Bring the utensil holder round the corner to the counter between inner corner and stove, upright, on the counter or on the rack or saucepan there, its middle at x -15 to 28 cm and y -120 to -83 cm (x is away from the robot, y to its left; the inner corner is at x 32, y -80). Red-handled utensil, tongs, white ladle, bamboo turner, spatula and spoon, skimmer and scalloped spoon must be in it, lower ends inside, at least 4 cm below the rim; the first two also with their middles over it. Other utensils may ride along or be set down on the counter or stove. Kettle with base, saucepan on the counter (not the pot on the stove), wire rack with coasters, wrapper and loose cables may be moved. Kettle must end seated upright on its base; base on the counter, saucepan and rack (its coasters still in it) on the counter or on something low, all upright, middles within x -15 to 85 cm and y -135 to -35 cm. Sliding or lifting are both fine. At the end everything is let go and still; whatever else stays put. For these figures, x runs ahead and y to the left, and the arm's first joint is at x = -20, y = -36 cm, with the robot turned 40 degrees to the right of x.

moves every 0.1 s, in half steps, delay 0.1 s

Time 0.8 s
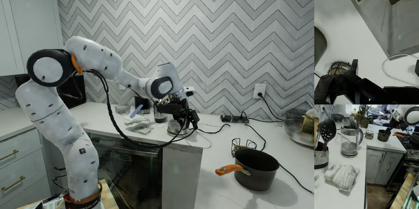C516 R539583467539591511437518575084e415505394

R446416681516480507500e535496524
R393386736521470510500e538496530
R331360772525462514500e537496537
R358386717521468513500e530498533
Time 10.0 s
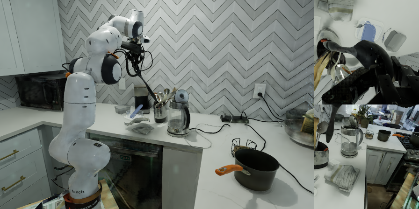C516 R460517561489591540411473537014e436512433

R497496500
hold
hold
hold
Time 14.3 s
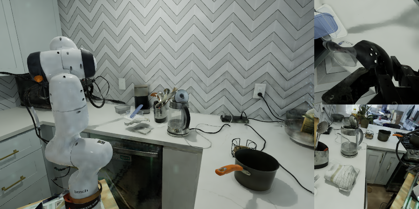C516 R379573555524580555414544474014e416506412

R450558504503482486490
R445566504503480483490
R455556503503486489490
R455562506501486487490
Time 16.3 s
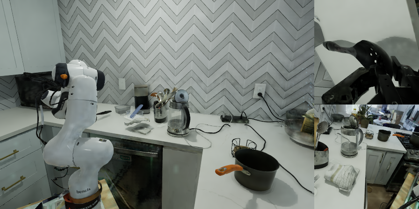C516 R355619569530568567443569455014e412522450

R506534511
R506528509500500494490
R506520506
R506520503
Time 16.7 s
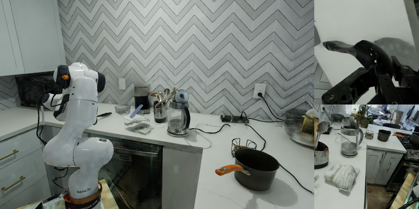C516 R355623570530568567444569455014e412524452

R507520501
R508522500
R508518500
R507514499
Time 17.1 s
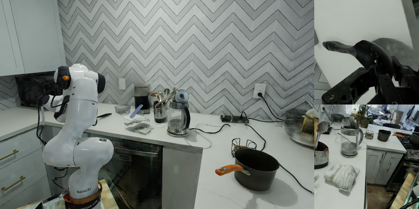C516 R355625571531568567444570455014e411525454

R507510499
R508508497
R508508497
R507506496
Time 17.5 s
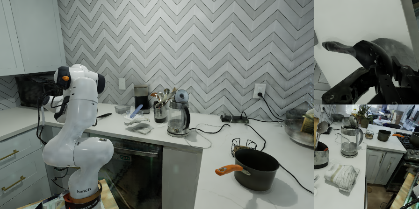C516 R355626571531567567445570455013e411525454

R504504496
R504502496
R503502497
R503502497
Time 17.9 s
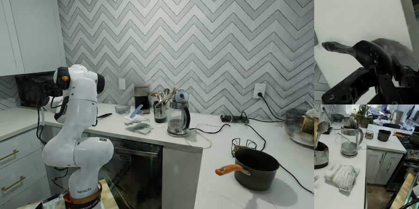C516 R356626571532567567445571455013e411526454

R501500496
R501500496
R501500496
R501500496
R501500496
R501500496
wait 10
R501498499500500500534
R500498500500500500534
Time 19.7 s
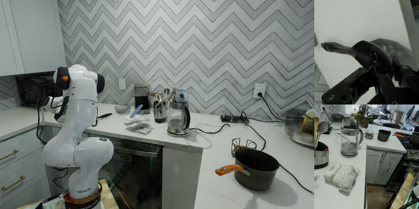C516 R356627570532567567445570455015e411526454

R500498500500500500532
R500498500500500500523
R500500500500500500515
R500500500500500500506
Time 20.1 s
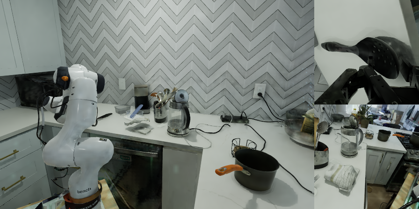C516 R356626570532567567445571455047e411525454

hold
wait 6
R490490482
R482478462
R476444433
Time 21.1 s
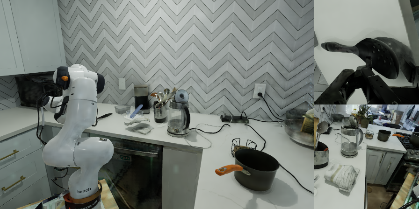C516 R355626569532568566445570455047e410524452

R476414411
R516388417501506504500
R558374428503510508500
R592390454503512508500
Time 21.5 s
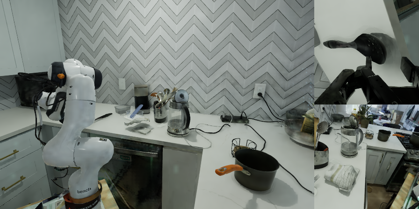C516 R352616559531569565441568456047e411518444

R605414475503510511500
R600438485501508513500
R571462492500504511500
R568468497501504513500
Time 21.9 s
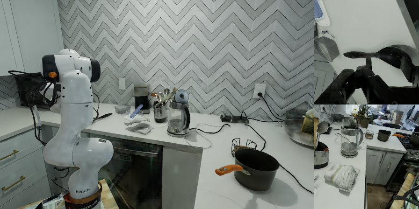C516 R368602555533570563433565463047e415510428

R569470502500506514500
R578466504501508516500
R564468507501504513500
R565468509503504514500
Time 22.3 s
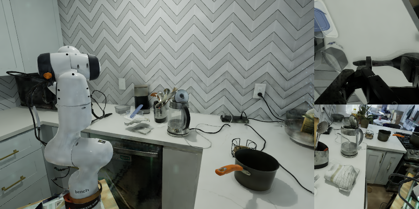C516 R378599555533572561427560467047e416508422

R568470509503506514500
R579468512501508516500
R562472511503504511500
R565472514503504511500
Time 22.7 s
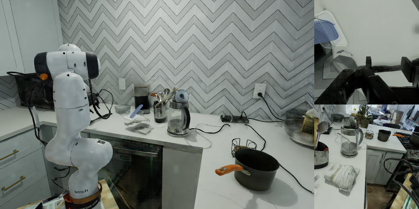C516 R391594556532574559420555474047e417506417

R568474514503506514500
R578472516503508517500
R564476516504504513500
R568476517503504511500
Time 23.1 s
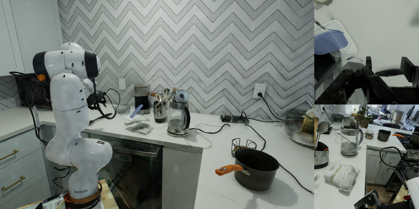C516 R403591558530576557415549480047e419506414

R568476517503506514500
R578474519503508514500
R564476519503504511500
R566476521503504511500
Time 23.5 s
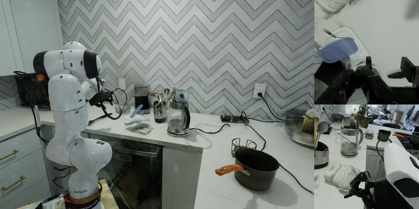C516 R413589559529578555411543486047e420505413

R569478521504506513500
R579474526504508513500
R566478524504504510500
R568476528504504510500
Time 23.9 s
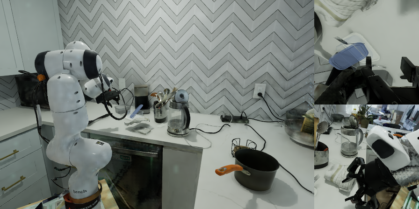C516 R426586560527580554407536493047e421505412

R571474531504506513500
R581472536504506513500
R566474536504504510500
R571476540504504510500
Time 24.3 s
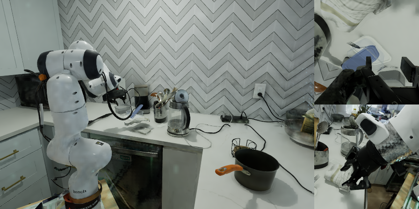C516 R435584561525581553405530499047e423505412

R573480543503506511500
R583482547503506511500
R572486547503504508500
R575490550501504507500
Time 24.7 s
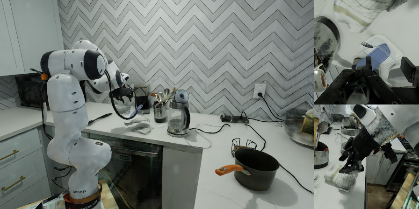C516 R447581562522582553403523505047e424505413

R578492553500504508500
R588490554500506511500
R575492550500504508500
R579494551499504507500
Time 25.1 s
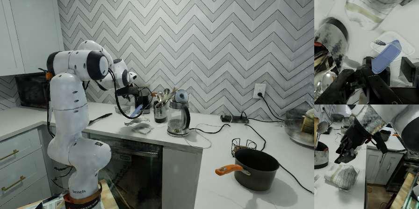C516 R458579565520583552402517511047e427506417

R580496553499504507500
R586496555499504507500
R576498551497502506500
R569504553497500503500
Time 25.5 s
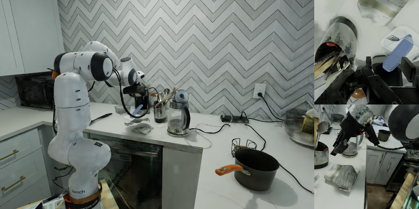C516 R470577569518584552402511516047e430507422

R559506554499498501500
R552508552
R547510550499498501500
R541508544
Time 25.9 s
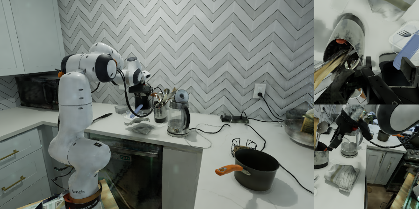C516 R476577572518584552402510518047e433509426

R537508540
R534506537
R531506534
R532506533
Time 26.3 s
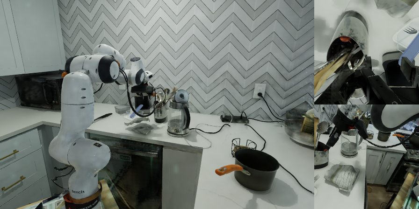C516 R480578575517584551402509519047e434510429

R531508531
R527508530
R521508527
R518508524
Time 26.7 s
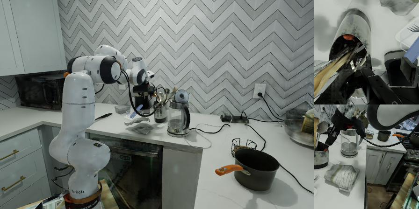C516 R483578577517584551402509519047e435511431

R514506523
R514506520
R513506518
R510506513
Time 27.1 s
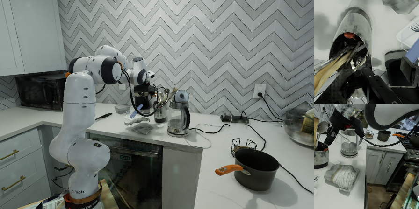C516 R484578578517584551402509517047e436512433

R506504509
hold
hold
R497496497
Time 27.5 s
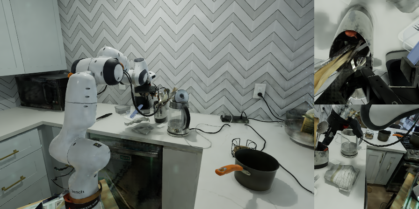C516 R485579580517584551402510516047e437513435

R497496494
R497498494
R497500494
R497500494
R497500494
R497500494
R497500494
R497500494
R497500494
R497500494
R497500494
R497500497
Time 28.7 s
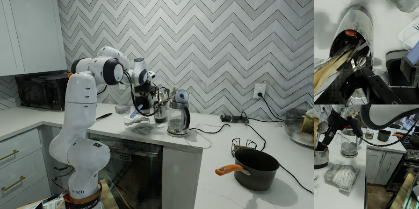C516 R485579580517584551402510516047e437513434

hold
hold
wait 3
R510504530501502501490
R518508558501502501490
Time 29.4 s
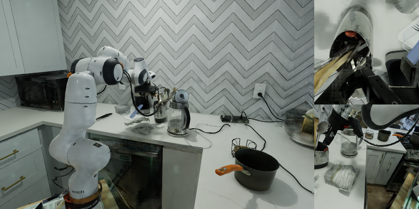C516 R485579579517584551402510516045e437513435

R527510584501500501493
R534524605
R536538616
R538546617
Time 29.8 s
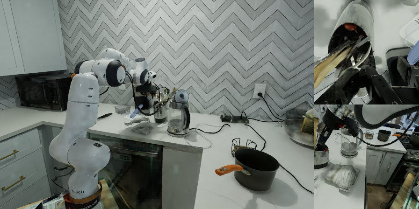C516 R486579586516584551402509516037e439516440

R536560608
R534564593
R529562578
R527554564
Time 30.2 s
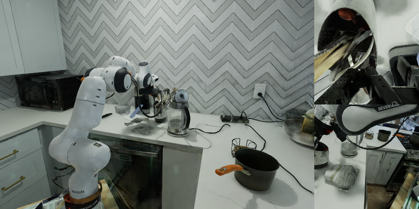C516 R489588597515585551402508516037e443524451

R522536551
R521528544
R521522541
R521522538
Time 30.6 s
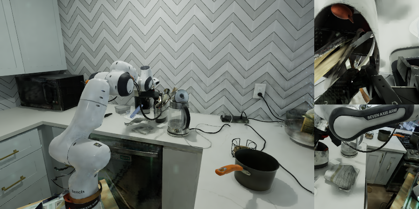C516 R490594602514585551401507516037e445530456

R521524535
R521526533
R520526531
R520524531
